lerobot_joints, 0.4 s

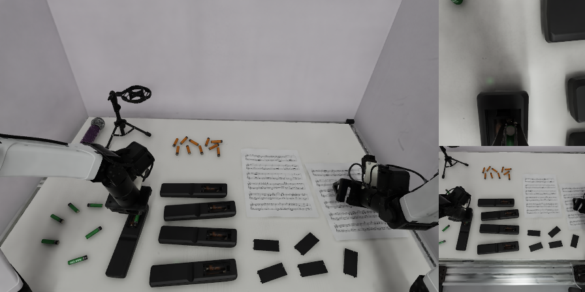R joints -2 98 24 39 -5 8, 378 -401 32, 81 5 -58, 5 99 16, 94. L joints -35 96 55 -35 -5 -29, 278 228 38, 23 -4 -97, -10 -99 2, 9. Camera -176 7 670, 76 0 -65, 1 -100 2
{"right_j1.pos": -2.4, "right_j2.pos": 97.8, "right_j3.pos": 23.5, "right_j4.pos": 39.2, "right_j5.pos": -5.1, "right_j6.pos": 8.2, "right_grip.pos": 100, "left_j1.pos": -34.9, "left_j2.pos": 95.9, "left_j3.pos": 54.6, "left_j4.pos": -35.1, "left_j5.pos": -5.2, "left_j6.pos": -28.8, "left_grip.pos": 10}

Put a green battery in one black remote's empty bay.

{"right_j1.pos": -2.4, "right_j2.pos": 97.8, "right_j3.pos": 23.5, "right_j4.pos": 39.2, "right_j5.pos": -5.1, "right_j6.pos": 8.2, "right_grip.pos": 100, "left_j1.pos": -34.7, "left_j2.pos": 95.8, "left_j3.pos": 54.8, "left_j4.pos": -36.0, "left_j5.pos": -4.7, "left_j6.pos": -28.7, "left_grip.pos": 26}
